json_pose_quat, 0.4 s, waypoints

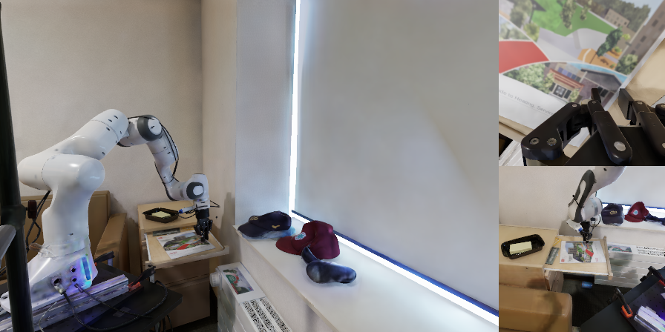R 632 -30 -27, -5 -14 -99, 100 -2 -5, 26. Camera -377 -814 531, 88 45 -13, 46 -89 1
{"arm": {"position": [0.632, -0.030, -0.027], "rotation": [0.032, 0.711, 0.699, -0.069], "gripper": 0.026}}

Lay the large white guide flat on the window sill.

{"arm": {"position": [0.585, -0.007, -0.027], "rotation": [0.022, 0.717, 0.692, -0.075]}}
